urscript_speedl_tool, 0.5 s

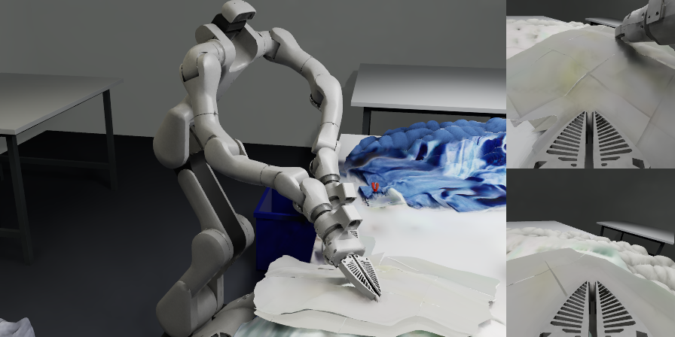R 276 733 1176, 38 37 -85, -88 -15 -45, 9. L 279 811 1478, 17 58 -80, -94 -15 -31, 9. Base. Camera 878, 0 34 94, 100 0 0

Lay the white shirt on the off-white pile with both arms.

speedl(in_tool([0.005, -0.001, 0.000, 0.00, 0.01, 0.00]), a=5) # right
rq_move(156) # right
speedl(in_tool([-0.001, 0.003, 0.001, -0.01, 0.02, 0.00]), a=5) # left
rq_move(156) # left
set_base([0.000, 0.000, 0.000])
